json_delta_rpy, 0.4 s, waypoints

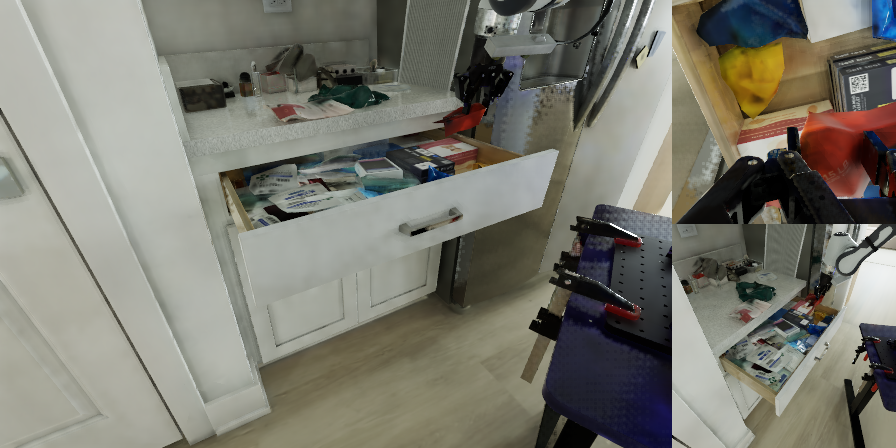R 488 -263 2, 11 -9 -99, 66 75 1, 44. Camera 236 605 194, 55 -66 -51, -79 -61 -6

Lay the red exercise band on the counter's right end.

{"arm": {"position": {"x": 80.3, "y": -78.7, "z": 74.3}, "rotation": {"roll": -1.9, "pitch": -1.7, "yaw": 5.7}, "grip": 0.04}}
